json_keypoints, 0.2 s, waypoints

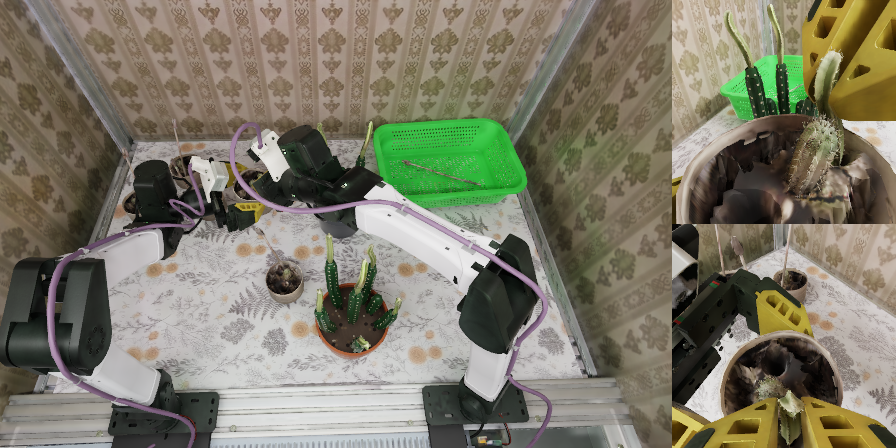R 373 104 268, 53 66 -53, 78 -63 0, 10. L 385 134 223, 37 -93 -10, -93 -37 -1, 83. Camera -91 -12 840, 54 -3 -84, -3 -100 2
{"right": {"points": [308.9, 25.4, 331.7, 361.1, 113.8, 267.8, 384.5, 94.9, 267.8]}, "left": {"points": [341.3, 244.8, 234.9, 337.0, 114.8, 222.4, 433.3, 152.7, 223.7]}}

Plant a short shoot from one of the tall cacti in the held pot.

{"right": {"points": [311.6, 27.9, 320.9, 364.3, 114.5, 255.4, 384.4, 98.2, 255.2]}, "left": {"points": [341.3, 244.5, 235.1, 342.2, 116.5, 222.8, 428.3, 150.5, 223.8]}}
